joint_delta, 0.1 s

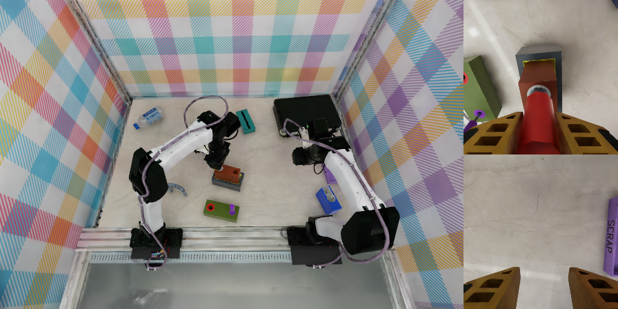R joints 7 69 59 -58 0 0, 269 -270 169, 37 4 -93, 12 -99 0, 39. L joints -44 108 100 -81 1 -111, 256 57 160, -3 -2 -100, 92 -39 -2, 25. Camera -172 1 967, 50 1 -87, -1 -100 -1

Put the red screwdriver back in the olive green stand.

R500500500500500500501 L500503504496497499475
